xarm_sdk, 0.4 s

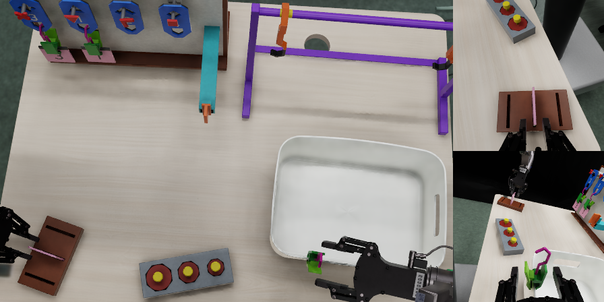R 209 -137 125, 18 96 -24, 95 -11 28, 49. L 212 342 52, -19 -68 -70, -96 27 -1, 22. Camera 124 9 975, 28 2 -96, 7 -100 0
right.set_servo_cartesian([209.1, -137.1, 124.7, 130.7, -68.6, 130.8])
right.set_gripper_position(597)
left.set_servo_cartesian([211.9, 341.8, 51.7, -179.5, -45.2, -106.1])
left.set_gripper_position(267)

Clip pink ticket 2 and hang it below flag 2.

right.set_servo_cartesian([211.3, -124.7, 122.1, 130.6, -68.6, 130.9])
right.set_gripper_position(607)
left.set_servo_cartesian([208.9, 332.6, 43.0, -179.6, -45.3, -105.8])
